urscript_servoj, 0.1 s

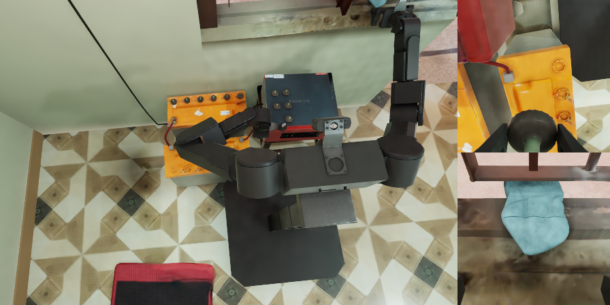R joints -47 35 11 -76 -37 -1 57, 647 -401 938, 89 0 -47, 0 -100 1, 99. L joints 36 -35 -70 108 45 -33 -89, 274 117 648, -1 0 -100, -99 14 1, 35. Camera -165 293 1837, 29 -2 -96, -8 -100 0
servoj([-0.8211, 0.6187, 0.1955, -1.3232, -0.6394, -0.0130, 0.9938]) # right
rq_move(3) # right
servoj([0.6286, -0.6122, -1.2192, 1.8825, 0.7910, -0.5818, -1.5553]) # left
rq_move(165) # left

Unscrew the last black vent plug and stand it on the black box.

rq_move(1) # right
servoj([0.7771, -0.5358, -1.3355, 1.8575, 0.8539, -0.5139, -1.5589]) # left
rq_move(174) # left
